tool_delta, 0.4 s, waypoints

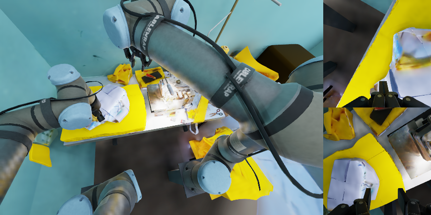R -75 403 453, -12 99 -2, 95 11 -31, 47. L -260 586 257, 0 100 0, -67 0 75, 0. Camera 740, 9 86 50, 99 -10 0

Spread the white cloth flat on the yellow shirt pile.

R500527488500505495499 L497491511500500500500
